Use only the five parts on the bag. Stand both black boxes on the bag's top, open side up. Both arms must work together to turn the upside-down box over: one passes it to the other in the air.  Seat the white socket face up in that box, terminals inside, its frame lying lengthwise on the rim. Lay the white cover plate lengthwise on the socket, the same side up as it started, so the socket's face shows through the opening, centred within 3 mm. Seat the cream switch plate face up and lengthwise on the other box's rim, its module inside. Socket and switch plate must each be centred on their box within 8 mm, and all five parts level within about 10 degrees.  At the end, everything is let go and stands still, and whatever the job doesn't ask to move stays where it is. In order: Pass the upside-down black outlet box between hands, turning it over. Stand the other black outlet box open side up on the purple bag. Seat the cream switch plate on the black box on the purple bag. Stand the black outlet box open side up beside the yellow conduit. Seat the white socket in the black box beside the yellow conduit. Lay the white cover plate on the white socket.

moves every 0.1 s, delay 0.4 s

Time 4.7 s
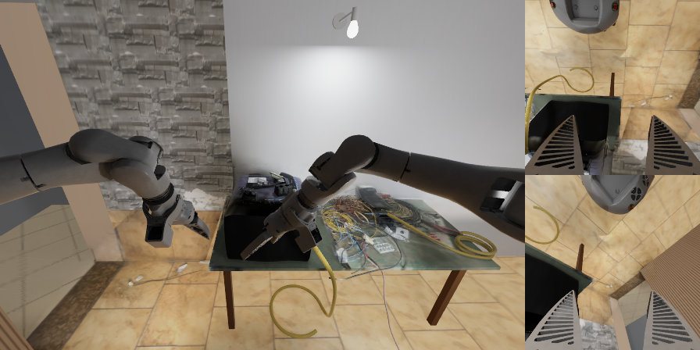C525 R495622374452584523433481428119e599554311 L442614381500590545400502497119e382527285 E500524

B522497497
B522497497
B522496496
B522496496
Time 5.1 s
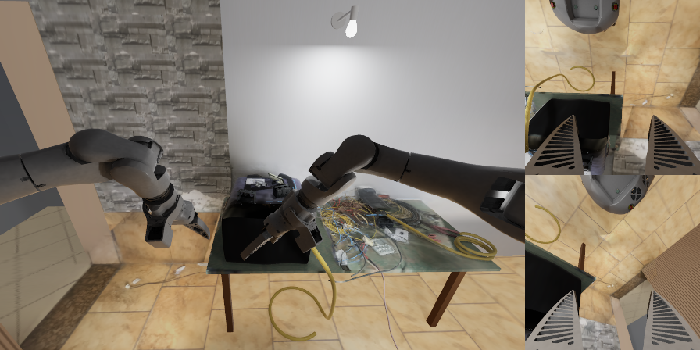C524 R497621376452584524433481428119e601553312 L444614383501590545400502497119e384526287 E500524

B522496496
B522496497
B522496497
B522496497
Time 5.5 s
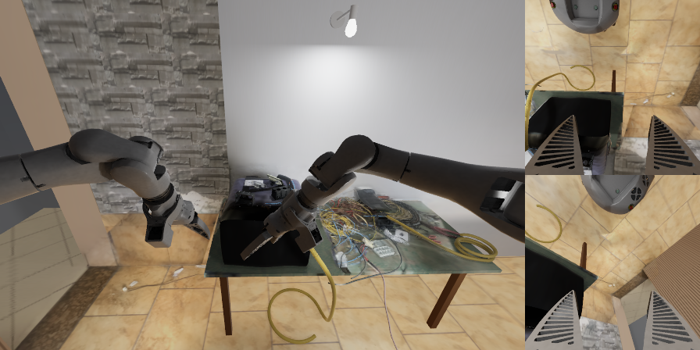C524 R496619378452584523433481428119e600551314 L443612384500590545400502497119e384524288 E500524

B522496496
B522496496
B522496496
B521496496
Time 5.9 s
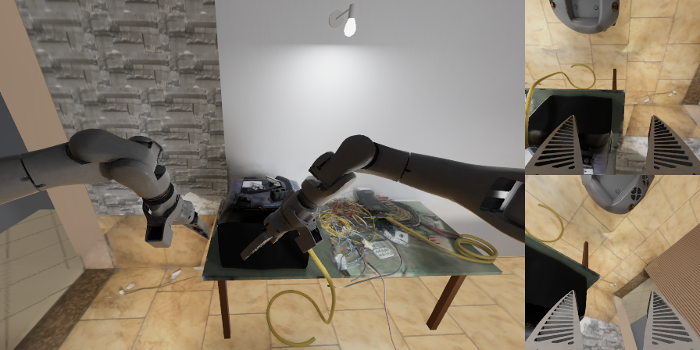C525 R498621377452584524432481429119e601553312 L444614384501590545400502498119e384526289 E500524

B521496497
B521496497
B522496497
B522496496
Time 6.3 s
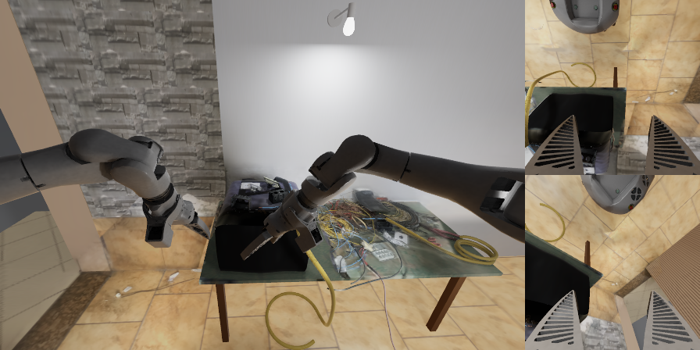C524 R496620378451584523433481428119e601553315 L443613384500590545400502496119e384525288 E500524

B522496496
B522496496
B522496497
B522497497
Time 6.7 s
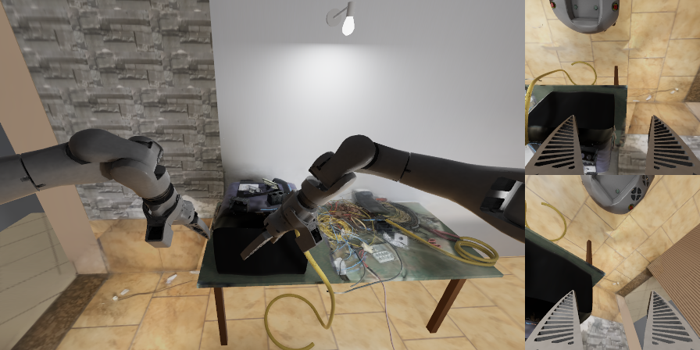C524 R497619377452584524433481428119e601552313 L444612384501590545400502497119e384525288 E500524

B522497497
B522497496
B522496496
B521496496
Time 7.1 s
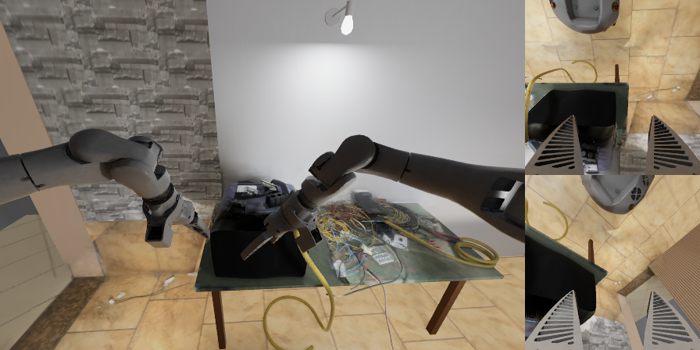C524 R498618379452584523433481428119e602550315 L444611385500590545400502497119e385523289 E500524

B521496497
B521496497
B522496497
B522496496
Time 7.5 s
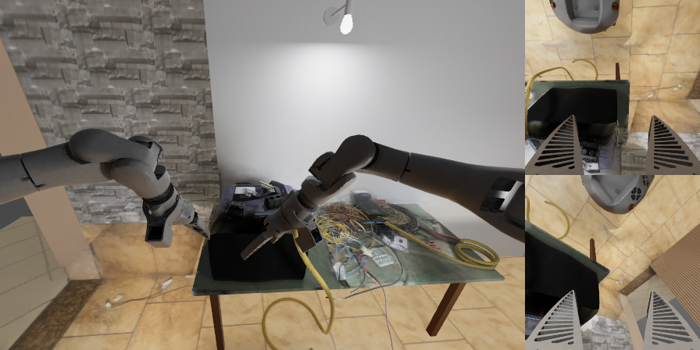C524 R494618373451584523434481428119e599550310 L441611379500590545400502496119e382523282 E500524

B522496496
B522496496
B522496496
B522496497
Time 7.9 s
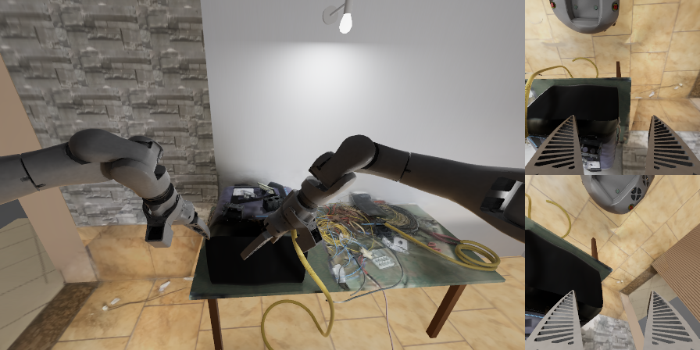C524 R498621380451584523434481428119e602553317 L444614386500590545400502496119e386526290 E500524

B522496497
B522496497
B522496496
B522496496
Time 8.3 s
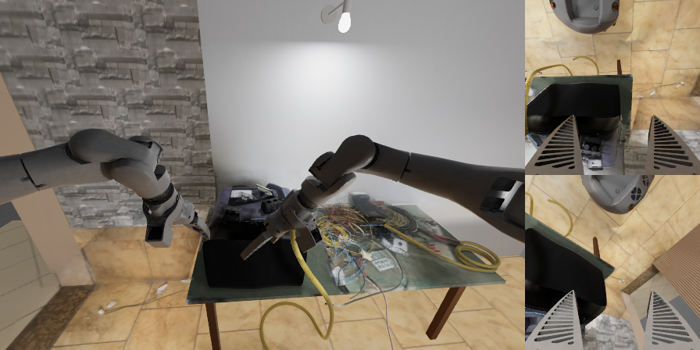C525 R494622379452584523433481428119e598554315 L440615385500590545400502497119e381527289 E500524

B522496497
B522496497
B522496497
B522497496
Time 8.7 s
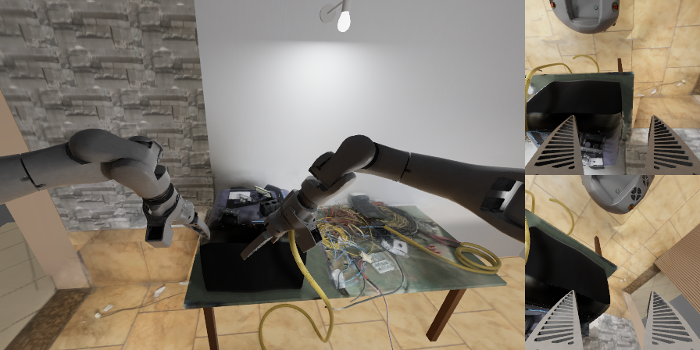C524 R497620378452584524432481429119e600553314 L443613385501590545400502498119e383525289 E500524

B522497496
B521497496
B521496497
B521496497
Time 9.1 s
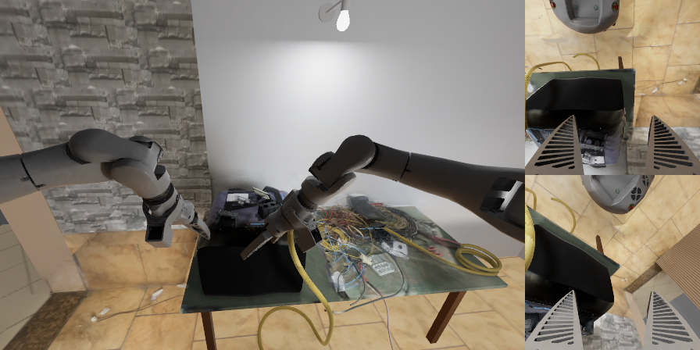C524 R497619377452584523433481428119e602552314 L444612384500590545400502497119e385524287 E500524

B522496497
B522496497
B522496496
B522496496
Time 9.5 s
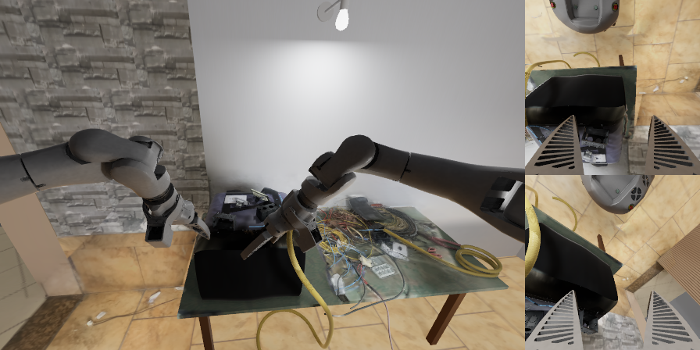C524 R499619378452584523433481428119e603551315 L446612385500590545400502497119e386524289 E500524

B522496496
B522496496
B522496497
B522496497
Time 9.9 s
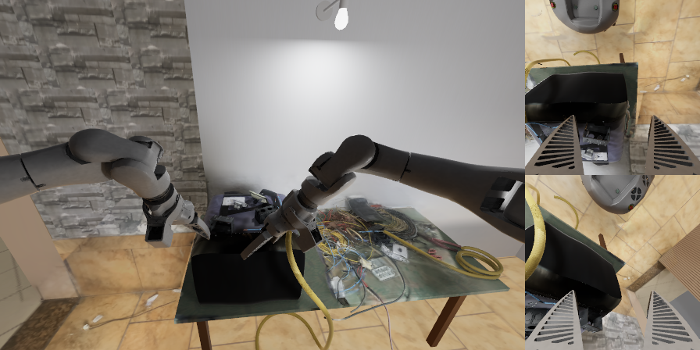C525 R499621379452584523433481428119e603553316 L446614385500590545400502497119e386526289 E500524

B522496497
B522497496
B522497496
B522497496
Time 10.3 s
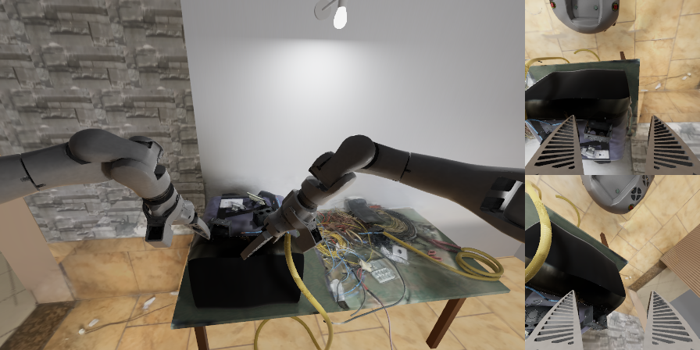C524 R496620377452584524433481428119e600552313 L443613384501590545400502497119e383525288 E500524

B522496497
B522496497
B522496497
B522496497
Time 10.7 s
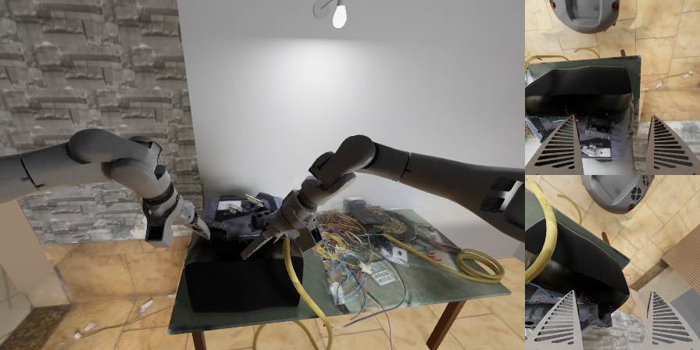C524 R496622377452584524433481428119e600554313 L443614384500590545400502497119e384527288 E500524

B522496496
B522496496
B522496496
B522496497
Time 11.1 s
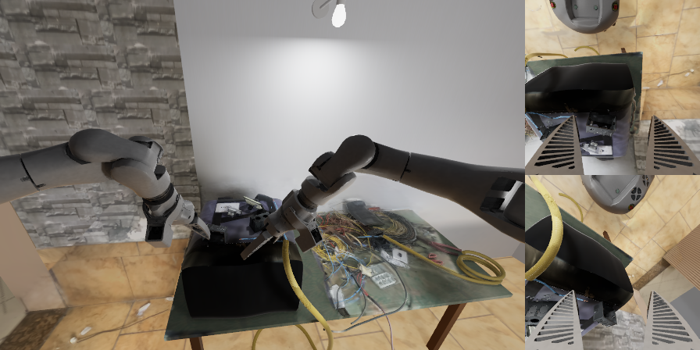C524 R495619377452584523433481428119e600551314 L442612384500590545400502497119e383524287 E500524

B522496497
B522497496
B522497496
B522497496
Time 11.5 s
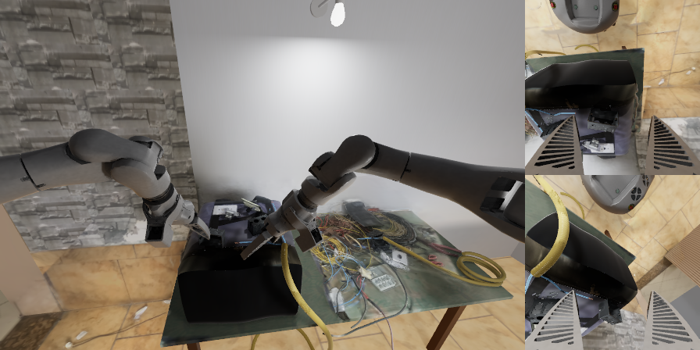C524 R496619377451584523434481428119e601551315 L442612383500590545400502496119e384524287 E500524

B522496497
B522496497
B521496497
B521496497
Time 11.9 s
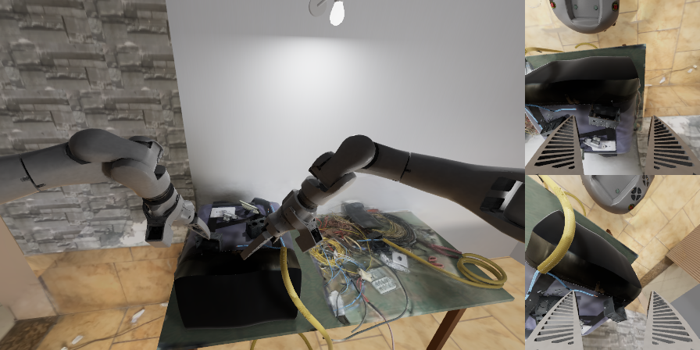C524 R499625375452584524433481428119e602557311 L445618381501590545400502497119e386530285 E500524

B522496496
B522496496
B522496496
B522497497
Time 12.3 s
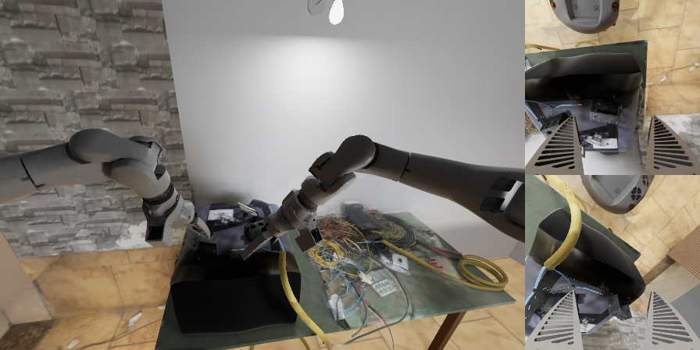C524 R500620375451584523433481428119e605552312 L447613381500590545400502497119e388525285 E500524

B522497497
B522497496
B522496496
B522496496
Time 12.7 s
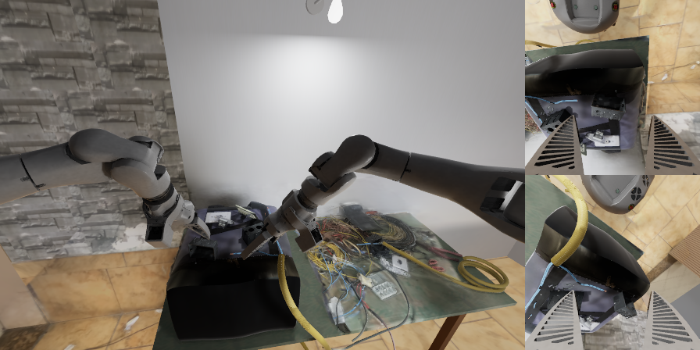C524 R497619378452584524433481428119e601551315 L443612385501590545400502497119e384524289 E500524

B522496497
B522496497
B522496497
B522496496
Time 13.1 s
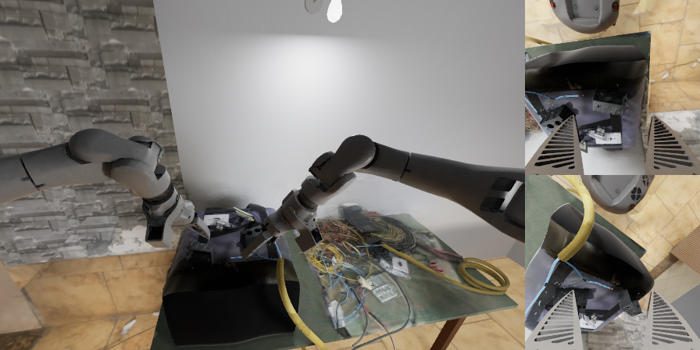C524 R498620377452584524433481428119e601552313 L444613384501590545400502497119e385525288 E500524

B522496496
B522497496
B522497497
B522497497
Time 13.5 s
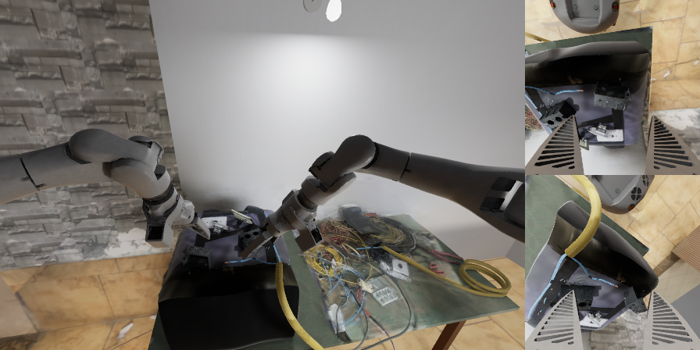C524 R500623379452584523433481428119e604556315 L446616385500590545400502497119e387528289 E500524

B522496497
B522496496
B522496496
B522496496
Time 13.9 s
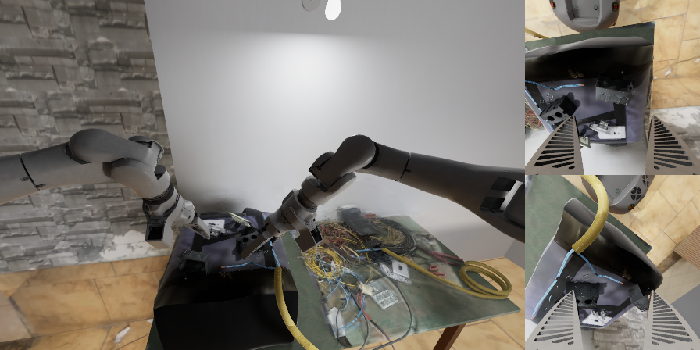C524 R498619377452584524433481428119e602552313 L444612384501590545400502497119e385524288 E500524

B522496497
B522497497
B522497497
B522497496
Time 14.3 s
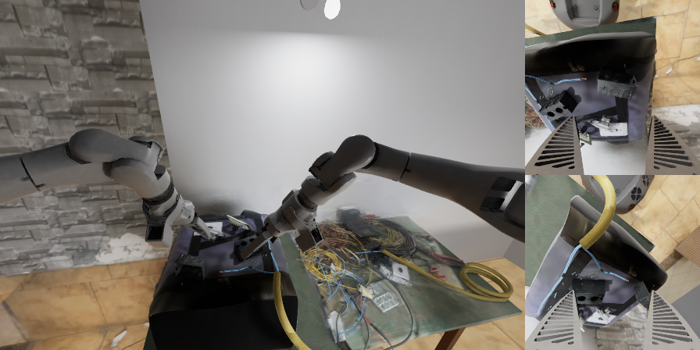C525 R497620378452584524432481429119e600552314 L443613385501590545400502498119e383525290 E500524

B522496496
B522496496
B522496497
B522496497
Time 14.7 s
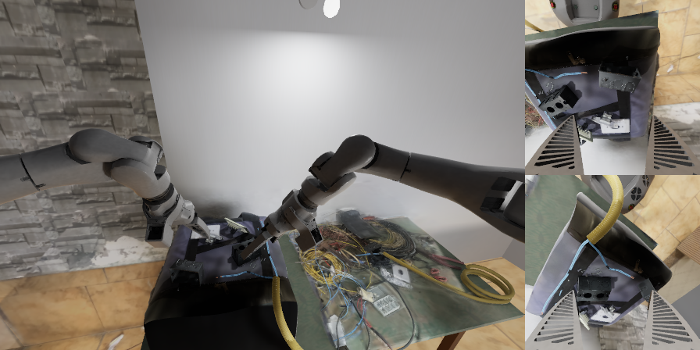C524 R497618380452584524433481428119e601550316 L444611386501590545400502497119e384523290 E500524

B522496497
B522497496
B522497496
B517497497
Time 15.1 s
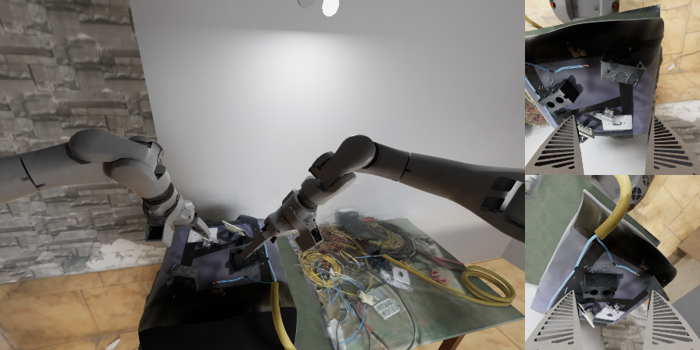C525 R496621376452584524433481428119e599553313 L442614383501590545400502497119e383526287 E500524

B512498499
B507498499
hold
hold
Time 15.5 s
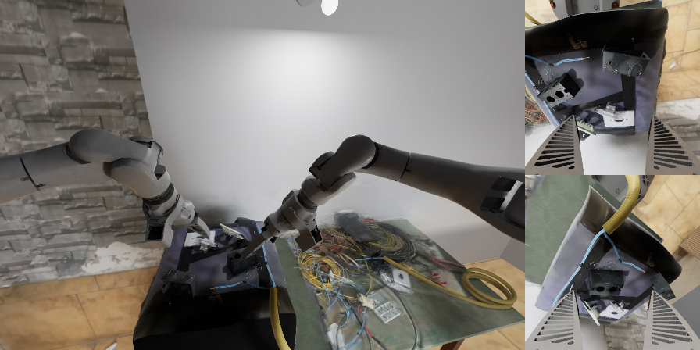C525 R497621378452584524433481428119e600553313 L443614384501590545400502497119e384526288 E500524

hold
hold
L496510485502503500500
L493520469504506500500
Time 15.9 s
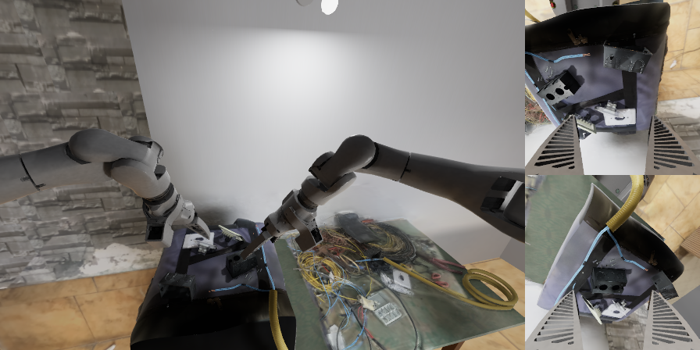C524 R497617376452584524432481429119e600549312 L443610383501590545400502498119e382521285 E500524

L490523467503505501500
L491518474502503501500
L494512482502503500500
L495512484
R493509504503505498500e496501502 L495529471498503500500
R486517507505509495500e488506505 L494536464497503500500e498521469
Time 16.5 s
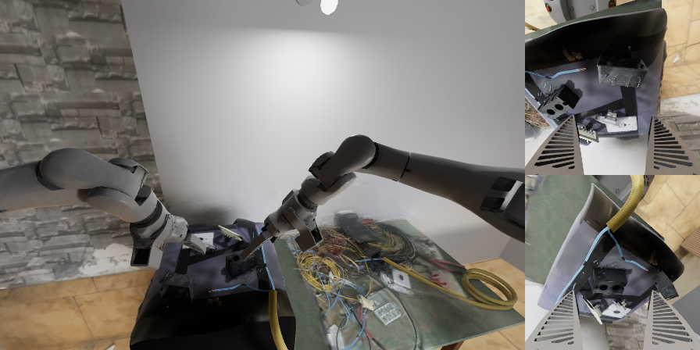C524 R496617376452584524432481429119e600549312 L441615373504587550400502505119e379521275 E500524

R474525511509515492500 L492539458498505501500e496532459
R467534513512519490500 L492542452499506501500e494556448
R467539508507513495500 L490555452500506501500e496573443
R472539510503506499500 L485569453500505500500e500578438
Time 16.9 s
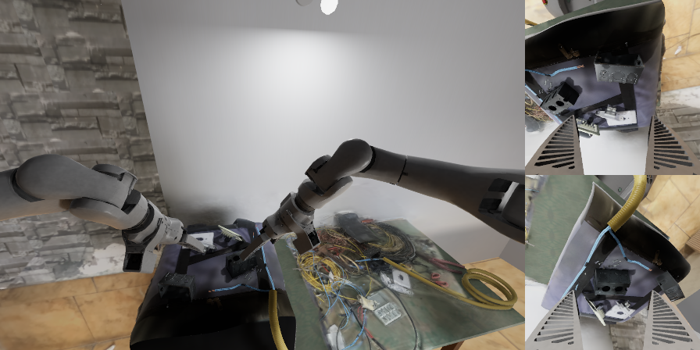C524 R495620379457585530427487433119e596551313 L440613373505584555400501507119e378525268 E500524

R487531510501503499500 L486567463497502500500e503558457
R491521503 L496554476494500499500e505532485
R496511501499500500495 L501520497498499499495
R499506499499500500495 L499501504501499500495
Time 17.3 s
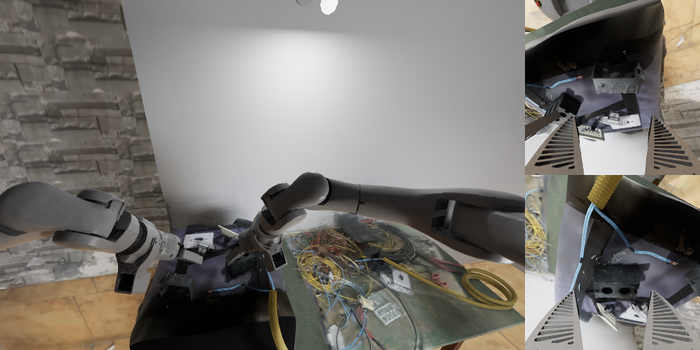C524 R485634387473583548415502448119e585559315 L438622367508580560401498516119e377538258 E500524

R500504497499500500492 L498500502501500500492
R500504497499500500492 L499500500500500500492
R500504497499500500492 L500501499499500500492
R500503497499500500492 L500501499499500500492
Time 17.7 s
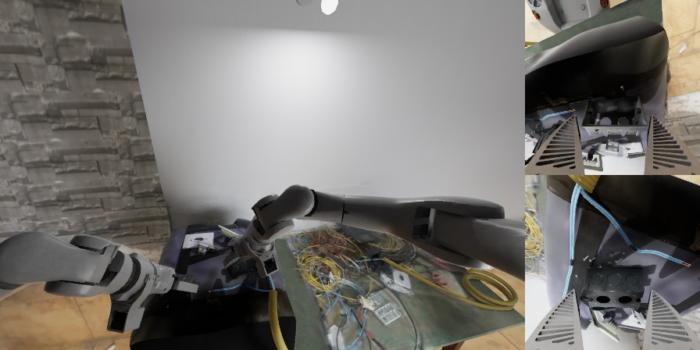C524 R482638388473583548414502449114e580562315 L438636361509582556401500516114e378550251 E500524

R500503497500500500492 L500501499500500500495
R500502498500500500492 L500501499500500500495
R501501500500500500492 L500500499500500500506
R501500501500500500492
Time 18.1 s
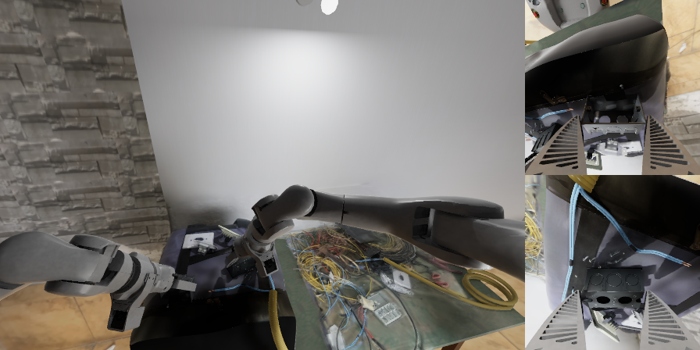C524 R482638388473584548414502449101e580562315 L437636362509582556401500515105e378550251 E500524

R501500501500500500495
R500499501500500500495
R502480501500502504506 L500482498
R503461501500504507500 L499463496
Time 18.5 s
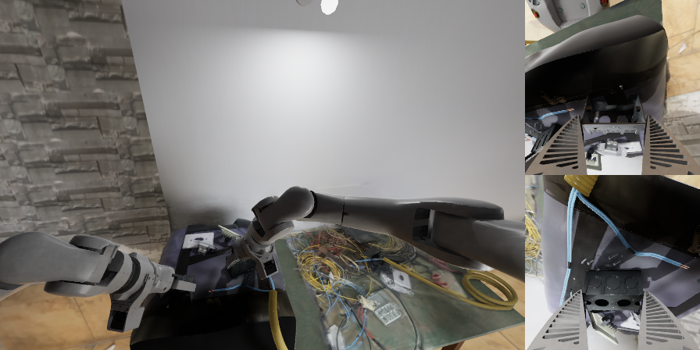C524 R482639387473584548414502449096e581562315 L437636361509582556401500515105e378550251 E500524

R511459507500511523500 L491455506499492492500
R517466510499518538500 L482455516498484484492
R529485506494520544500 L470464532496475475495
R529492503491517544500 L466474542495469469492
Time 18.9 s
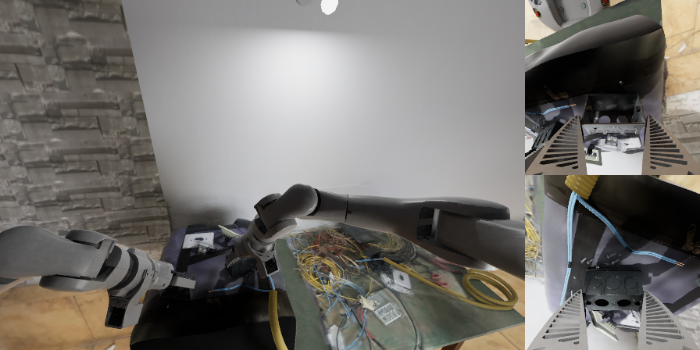C524 R483633387470583547413497451096e587563311 L437628361509582556401501515099e378548250 E500524

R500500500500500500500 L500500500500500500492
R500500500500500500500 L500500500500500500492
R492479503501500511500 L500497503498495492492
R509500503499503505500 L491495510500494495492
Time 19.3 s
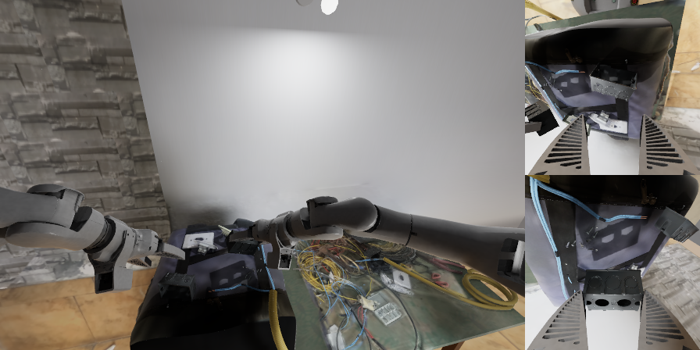C524 R488618390438556555423443472096e605568297 L428613372519581555407534483090e377545249 E500524

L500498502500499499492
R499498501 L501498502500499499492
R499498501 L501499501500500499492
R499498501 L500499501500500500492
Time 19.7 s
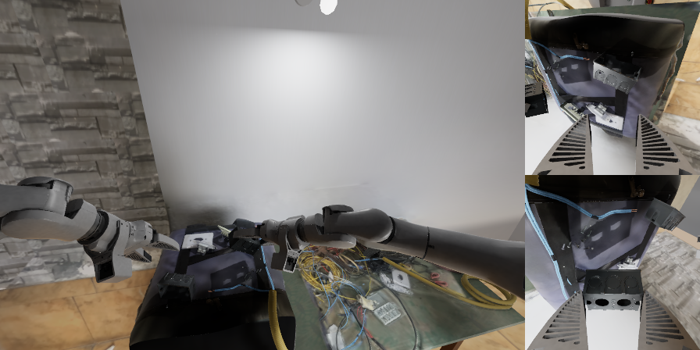C524 R488619390438557554423443472096e608569292 L428613371519581555407533484075e377545249 E500524

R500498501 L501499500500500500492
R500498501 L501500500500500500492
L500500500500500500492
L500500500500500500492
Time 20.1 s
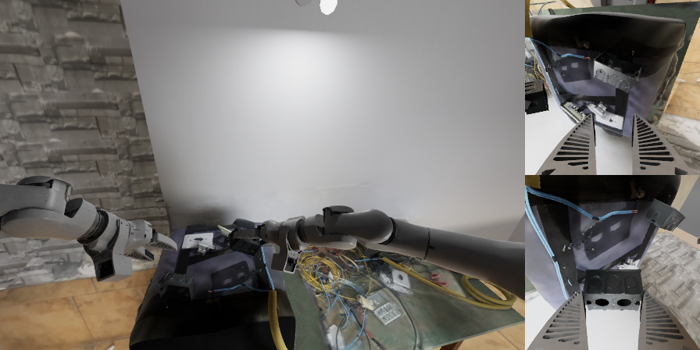C524 R488619390438557554423443472096e608569292 L428613372519581555407534483060e377545250 E500524

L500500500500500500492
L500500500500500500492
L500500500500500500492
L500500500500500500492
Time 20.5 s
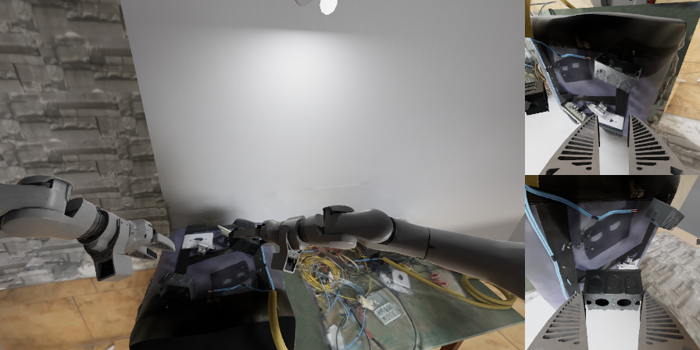C524 R488619390438556554423443472096e608569292 L428613372520581555407534483046e377545250 E500524

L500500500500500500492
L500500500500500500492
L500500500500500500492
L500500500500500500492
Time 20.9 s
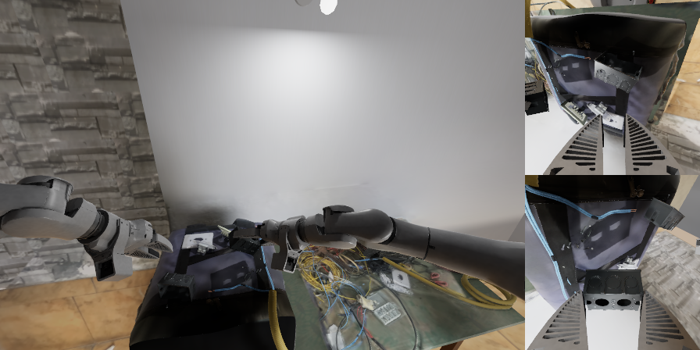C524 R488618390438556554423443472096e608569292 L428613372520581555407534483032e377545250 E500524

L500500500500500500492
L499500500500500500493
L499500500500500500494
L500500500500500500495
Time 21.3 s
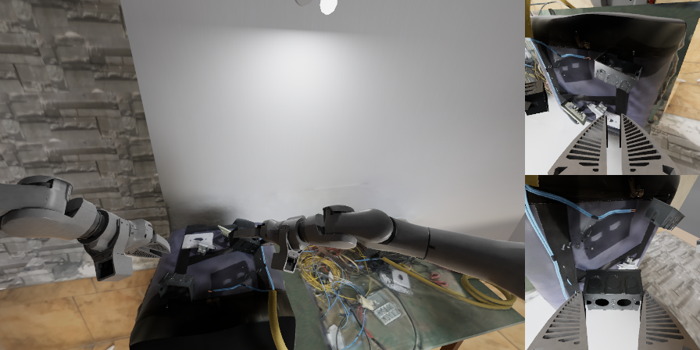C524 R488618390438556554423443472096e608569292 L428613372520581555407534483017e377545250 E500524

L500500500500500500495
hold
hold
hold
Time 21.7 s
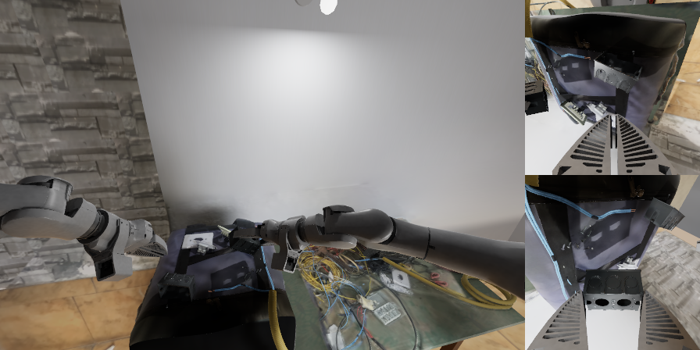C524 R488618390438556554423443472096e608569292 L428613372520581555407534483002e377545250 E500524

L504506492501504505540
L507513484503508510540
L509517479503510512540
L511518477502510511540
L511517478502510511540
